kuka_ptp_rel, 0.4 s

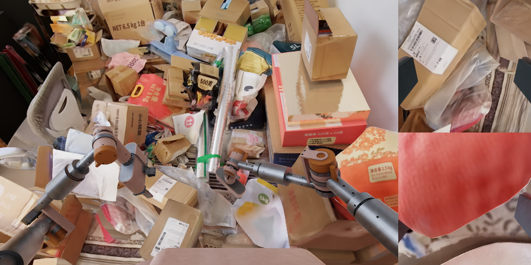R joints -23 104 -23 -33 72 58 106, 573 -91 41, 28 -8 -96, -69 -71 -14, 78. L joints -131 -72 135 -116 -56 111 17, 440 226 313, 3 -25 -97, -100 -9 0, 78. Camera 8 24 1074, 67 3 -74, 1 -100 -2

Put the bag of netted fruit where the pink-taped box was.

R: PTP_REL {A1 3.89, A2 -1.92, A3 -0.40, A4 -7.54, A5 0.55, A6 2.69, A7 4.22}
R: GRIP(77.6)
